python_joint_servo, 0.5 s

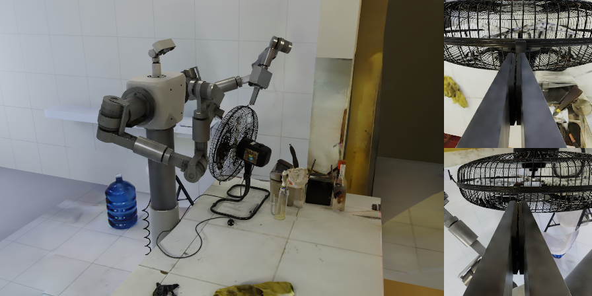R joints 162 -98 -88 -105 77 129 99, 335 -41 511, 4 81 -58, -26 -55 -79, 0. L joints -18 71 -17 -66 60 -110 -52, 418 214 530, -24 -30 -93, 11 94 -33, 0. Camera 941 -1678 998, -32 88 -34, 94 34 0
right.servo_j([2.828, -1.710, -1.544, -1.836, 1.351, 2.244, 1.731])
right.gripper.move(0.000)
left.servo_j([-0.311, 1.246, -0.302, -1.149, 1.041, -1.927, -0.911])
left.gripper.move(0.000)

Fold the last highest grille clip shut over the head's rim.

left.servo_j([-0.278, 1.245, -0.299, -1.195, 1.056, -1.897, -0.934])
